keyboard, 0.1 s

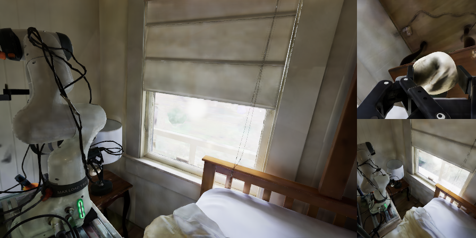R -421 551 879, 24 93 26, -83 34 -45, 61. Camera 568, 2 23 97, 100 -9 0

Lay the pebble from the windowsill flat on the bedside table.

> a26 f9 w5 e2 j3 x40
